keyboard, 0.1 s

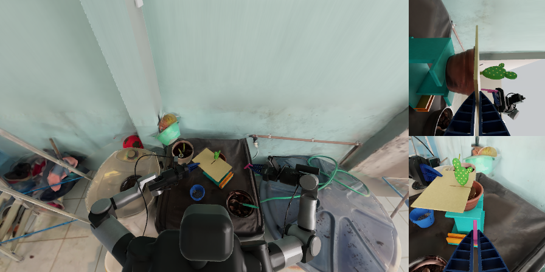R 286 814 488, -77 38 51, 55 0 83, 5. L -25 867 531, 88 2 47, 2 -100 1, 4. Camera 1063, 1 75 66, 100 -1 0

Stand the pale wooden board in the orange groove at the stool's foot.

R> x5 L> a9 r1 s10 x4
